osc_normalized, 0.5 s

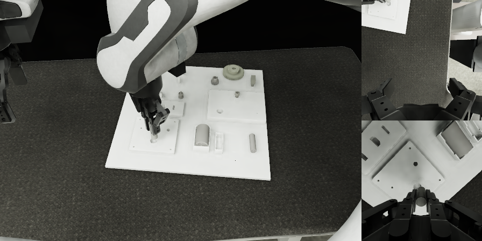R 444 43 74, -11 -6 -99, -81 -57 12, 15. L 323 255 296, -4 -1 -100, -100 -1 4, 85. Camera -124 14 706, 67 -4 -74, -8 -100 -1

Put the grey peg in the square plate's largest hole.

[-0.001, 0.000, 0.002, 0.002, 0.005, 0.000, 1.00, 0.000, 0.000, 0.000, 0.000, 0.000, 0.000, -1.00]
